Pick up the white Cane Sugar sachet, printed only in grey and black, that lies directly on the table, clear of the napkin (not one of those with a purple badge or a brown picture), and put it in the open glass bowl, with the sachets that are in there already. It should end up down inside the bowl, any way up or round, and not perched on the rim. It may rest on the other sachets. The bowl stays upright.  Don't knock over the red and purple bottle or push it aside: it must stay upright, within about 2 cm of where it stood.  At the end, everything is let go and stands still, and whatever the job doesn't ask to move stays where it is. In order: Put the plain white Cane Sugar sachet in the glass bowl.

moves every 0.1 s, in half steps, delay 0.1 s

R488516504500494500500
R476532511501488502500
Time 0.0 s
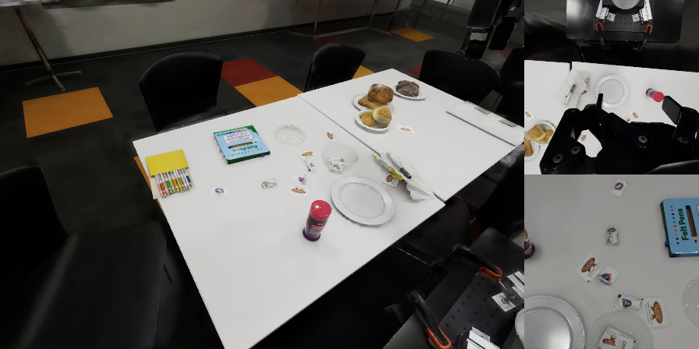C546 R593538355514598483418501443088e650466267

R452562519501478504500
R432586530502468506500
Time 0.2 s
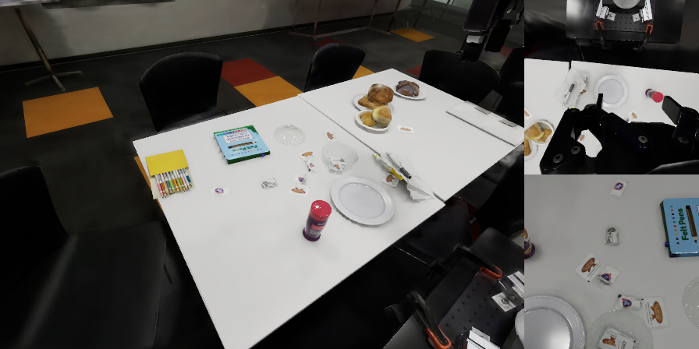C546 R591540355514598483420501440088e649465268

R412610537502460506500
R400622544502454509500
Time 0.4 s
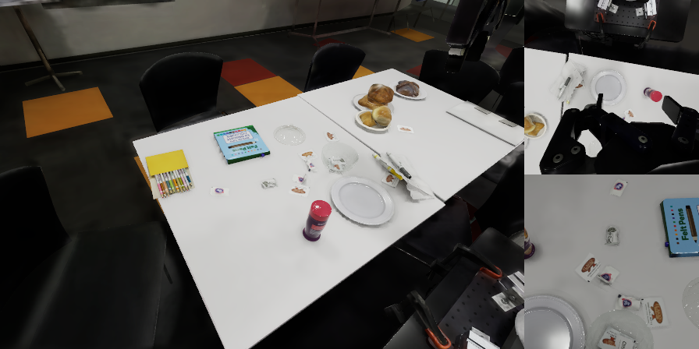C546 R585547358513598485426500433088e646465272

R393628547502450509492
R389628550502450509492
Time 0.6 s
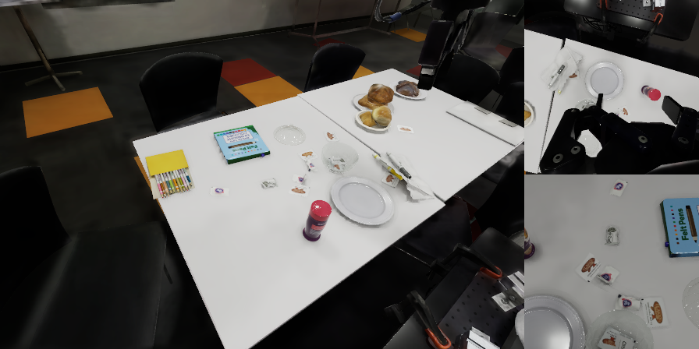C546 R578557361513598487435499424086e642465277

R387626549502450509489
R385624550502450509495
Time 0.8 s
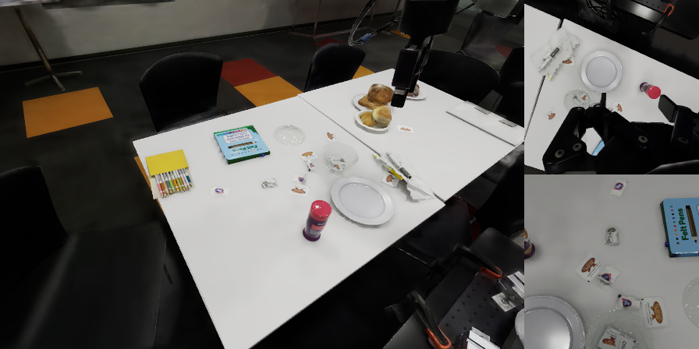C546 R570567364513599489445498417079e636466283

R383620554502448509491
R381618559502448509495
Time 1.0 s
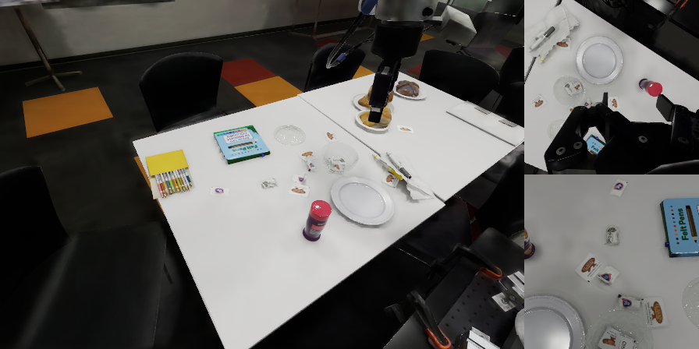C546 R562576366512599491456497410073e630468289

R379620560502448509491
R381622561502448509495
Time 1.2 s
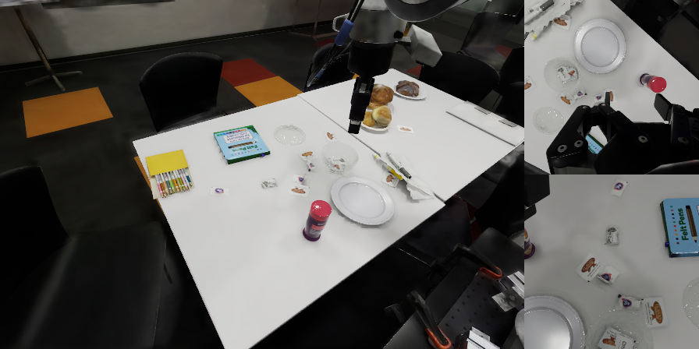C546 R554585369510599493468497405068e624471295

R382626563502448509493
R383628562502448509500
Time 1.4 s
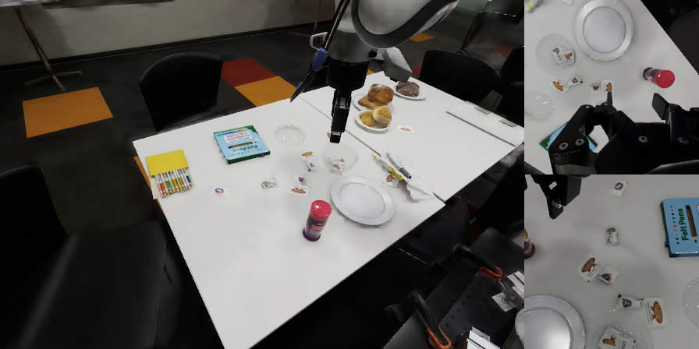C546 R546594372509599494480496402064e617475301

R386632562503448508500
R387636559505448509500
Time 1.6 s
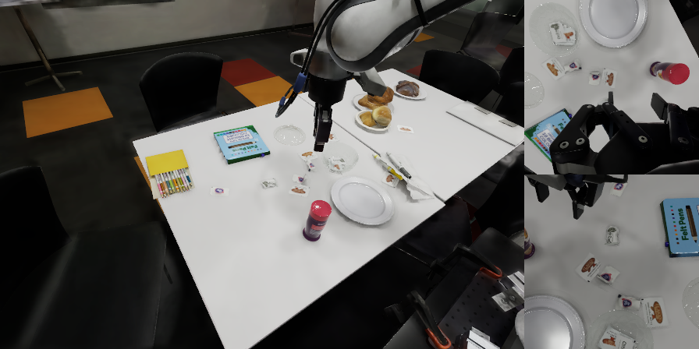C546 R538604375508600495493496400061e611481307

R391640558505448509500
R396644555503448510500
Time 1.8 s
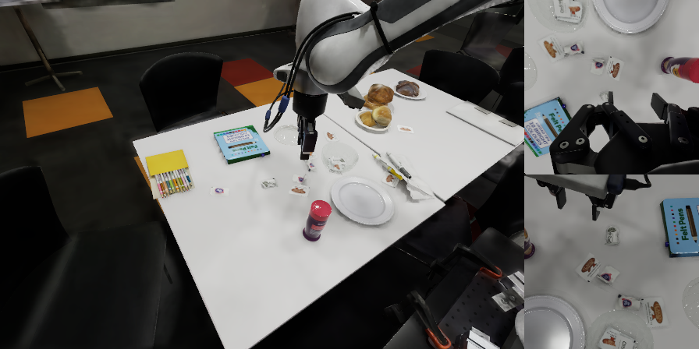C546 R531614378506600497505497400061e605488313

R408638551503452510500
R418632545503456510500
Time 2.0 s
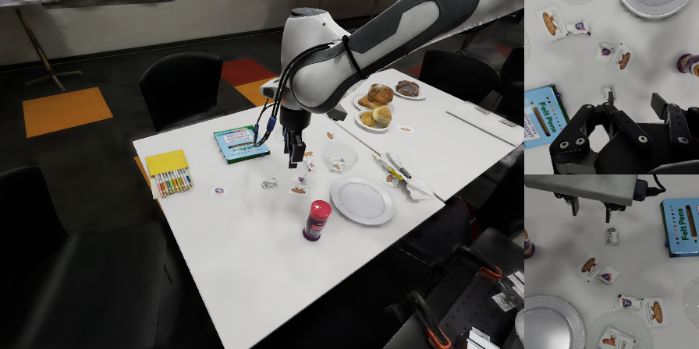C546 R525625381505600498518497402061e600495318

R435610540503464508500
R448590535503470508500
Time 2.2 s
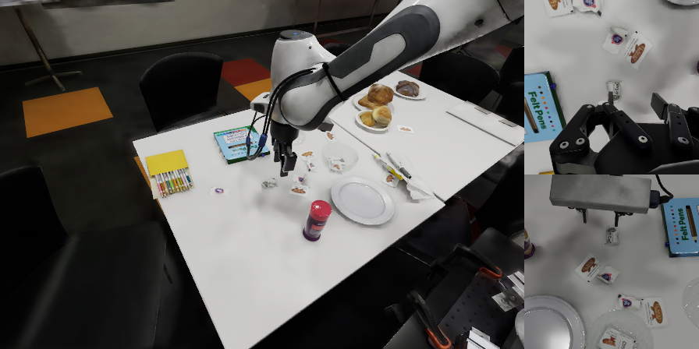C546 R521634383503600499527498404061e596503322

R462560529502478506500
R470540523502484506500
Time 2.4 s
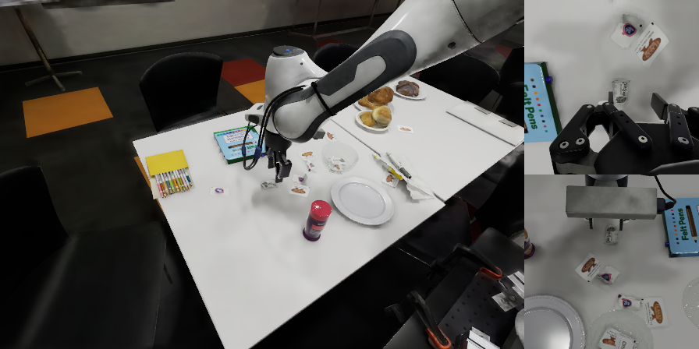C546 R519640384503600499533498406061e594508324

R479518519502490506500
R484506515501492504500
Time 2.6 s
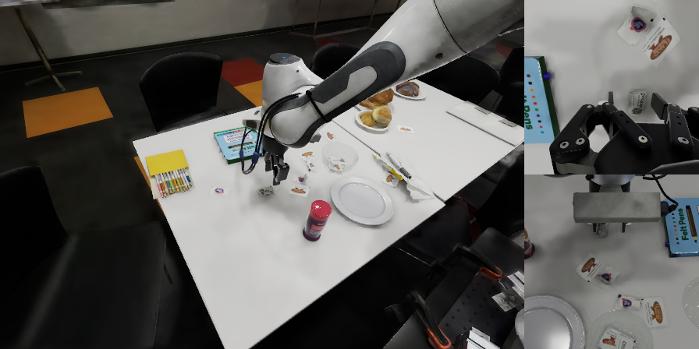C546 R517643385502600499535499406061e593510325

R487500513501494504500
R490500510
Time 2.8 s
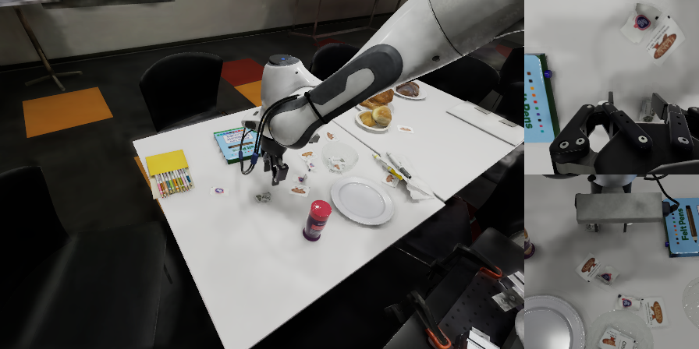C546 R517643385502600500536499407061e593511325

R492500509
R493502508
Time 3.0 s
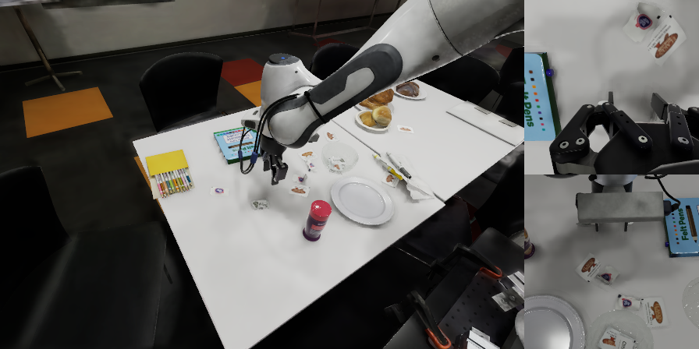C546 R517643385501600500536499407061e593511325

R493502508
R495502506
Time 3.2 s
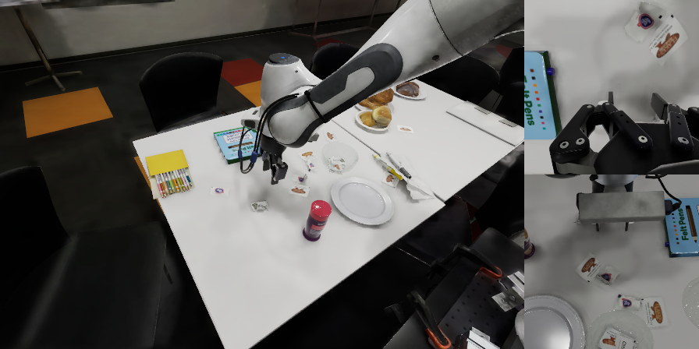C546 R516642386501600500537499407061e593511326

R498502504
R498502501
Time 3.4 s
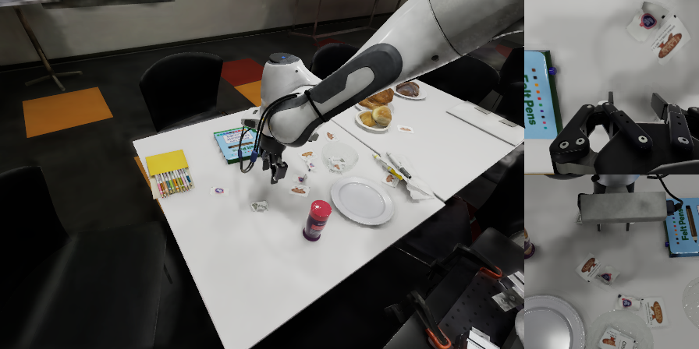C546 R516643386500600500537499407061e593511326

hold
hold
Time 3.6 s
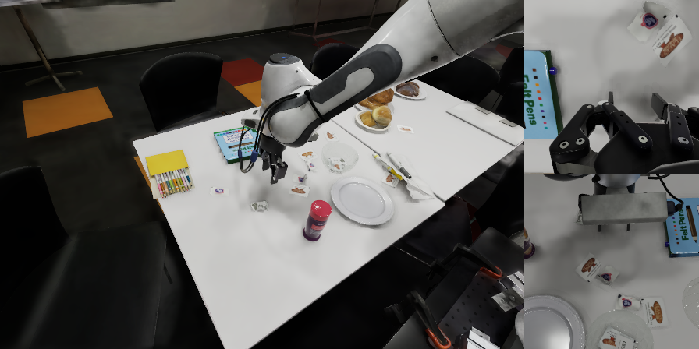C546 R516643386500600500537500407061e593511326

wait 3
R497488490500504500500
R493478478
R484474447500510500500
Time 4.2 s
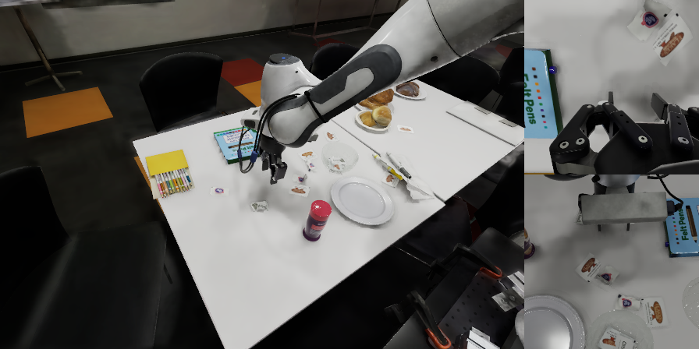C546 R515643386500600500538500407061e593511326

R479472417502516499500
R478478396500520497500
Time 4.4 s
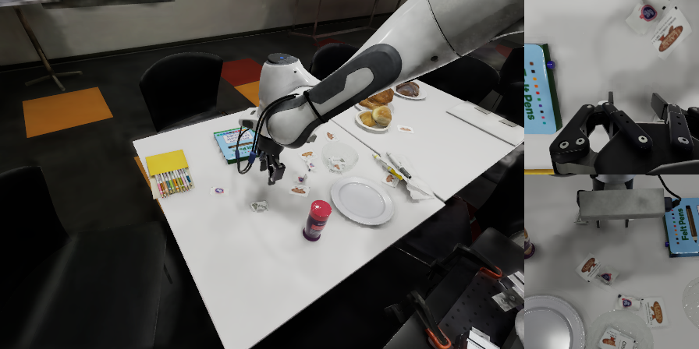C546 R512642382499600499536500407061e592511325

R482486385500520497500
R493494399500520497500
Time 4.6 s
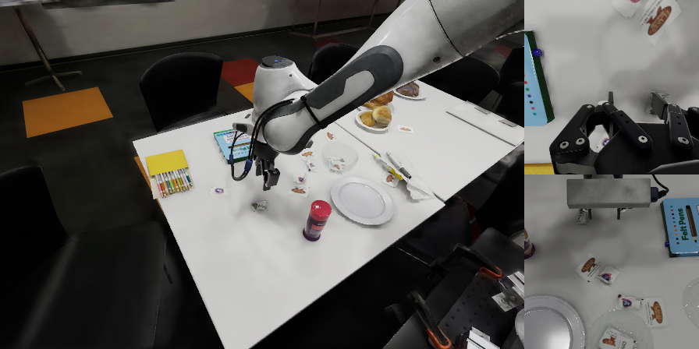C546 R509642374499600499532500405061e591509322

R502502418500518497500
R511502446500516497500
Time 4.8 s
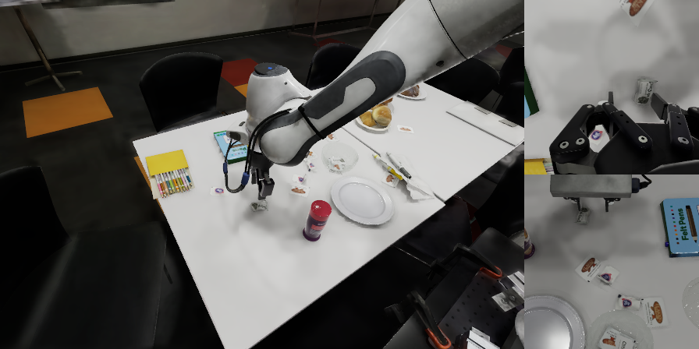C546 R506643367499600499529499404061e589508320

R517500467502512499500
R519494483502510499500
